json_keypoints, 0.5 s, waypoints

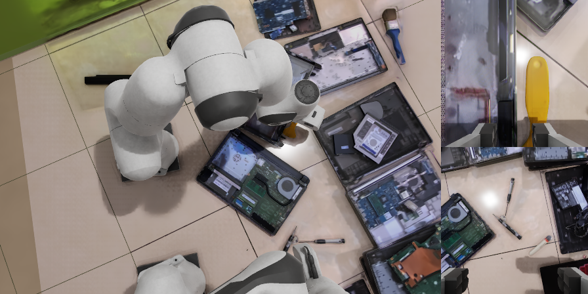R 334 -223 326, 1 0 -100, 1 -100 0, 78. L 476 241 38, 5 0 -100, 78 -63 4, 31. Camera 178 21 1123, 3 15 -99, 98 -22 0
{"right": {"points": [333.2, -223.1, 446.1, 333.1, -173.7, 326.3, 334.5, -271.7, 326.0]}, "left": {"points": [470.1, 240.7, 157.3, 495.9, 224.8, 38.5, 456.7, 256.6, 36.5]}}

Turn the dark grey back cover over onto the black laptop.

{"left": {"points": [471.2, 240.6, 143.1, 496.5, 224.9, 24.3, 457.9, 256.3, 22.3]}}
